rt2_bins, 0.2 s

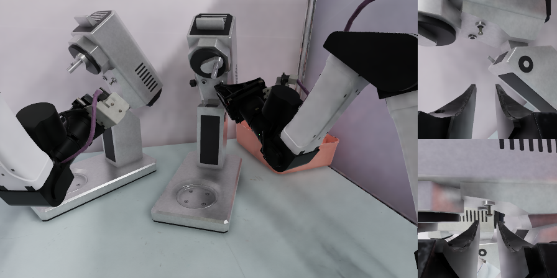R 514 -156 258, 91 12 39, 40 -44 -81, 20. L 531 153 223, 86 -39 33, -2 -67 -74, 20. Camera -114 55 399, 89 -25 -38, -27 -96 2

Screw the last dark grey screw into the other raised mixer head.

0 127 130 127 110 133 111 196 128 128 128 128 128 128 197
